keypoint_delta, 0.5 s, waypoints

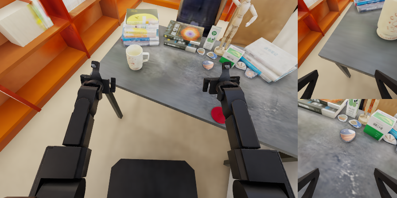R 323 507 390, 14 53 84, 99 -15 -6, 97. L -225 512 398, -4 54 84, 99 13 -4, 99. Base. Camera 584, 0 87 49, 100 0 0

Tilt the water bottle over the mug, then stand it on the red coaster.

R517499492528495512524491485 L500500500
